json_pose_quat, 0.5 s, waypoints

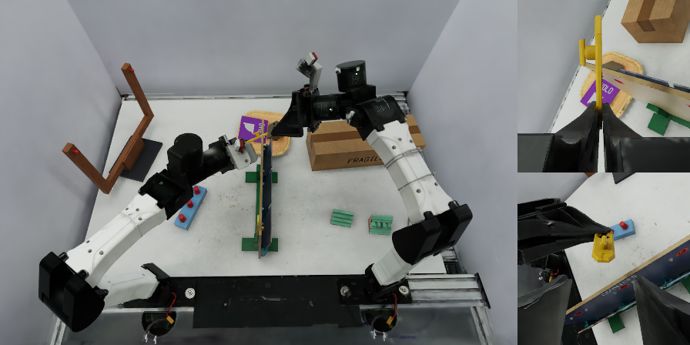R 323 -42 359, 24 91 -34, 74 -40 -54, 56. L 317 56 294, 62 -75 -22, -69 -40 -60, 4. Camera -161 5 959, 51 1 -86, -1 -100 -2
{"right": {"position": [0.323, -0.042, 0.359], "rotation": [0.470, -0.769, -0.284, -0.327], "gripper": 0.056}, "left": {"position": [0.317, 0.056, 0.294], "rotation": [0.066, 0.558, -0.545, 0.622], "gripper": 0.004}}

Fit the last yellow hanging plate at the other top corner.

{"left": {"position": [0.319, 0.053, 0.313], "rotation": [0.067, 0.538, -0.528, 0.654], "gripper": 0.000}}
